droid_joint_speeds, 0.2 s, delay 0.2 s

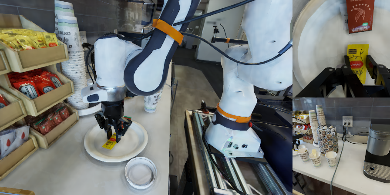R joints 15 10 2 -146 1 155 -62, 430 140 15, -2 2 -100, -98 21 3, 33. Camera 282 516 393, 10 -88 -46, -98 -16 9

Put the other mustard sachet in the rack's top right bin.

[-0.03, -0.06, 0.02, 0.06, 0.08, -0.14, -0.08, 1.00]
